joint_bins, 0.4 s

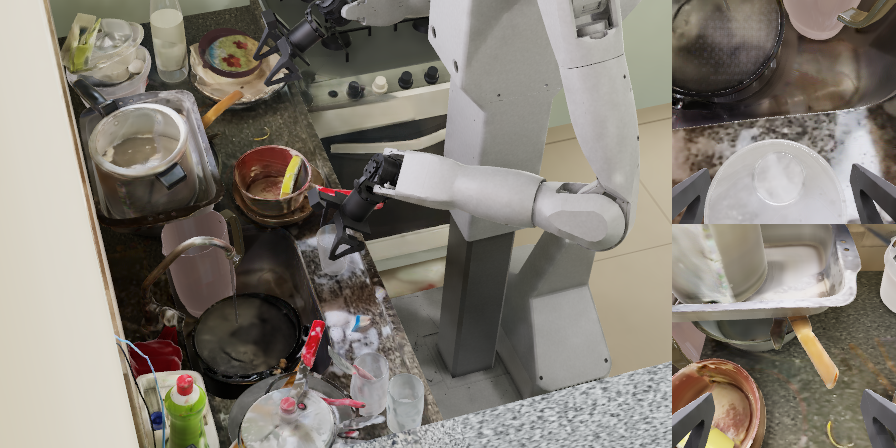R joints 24 -20 5 129 -32 -46 -24, 454 -239 401, 81 0 -59, 0 -100 -1, 89. L joints -6 35 -39 -110 60 37 -47, 420 129 214, 54 -7 -84, -13 -99 -1, 87. Torso joints -42. Base. Head 0 60. Camera 897 1670 1894, -21 -67 -71, -95 30 0

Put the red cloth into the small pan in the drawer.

128 128 128 128 128 128 128 253 127 126 130 128 126 129 129 255 128 128 128 128 128 128
